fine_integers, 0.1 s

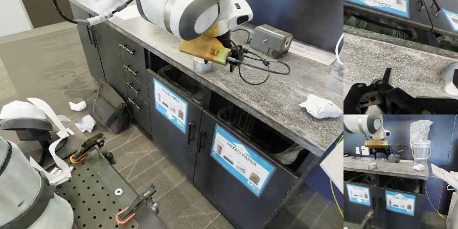R 625 51 115, 41 8 -91, -21 98 0, 88. Camera 86 -315 480, 49 55 -68, 74 -67 0
62487,5098,11527,-2931,26982,571,8814

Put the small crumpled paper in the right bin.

65121,770,13259,-1872,27111,499,8818
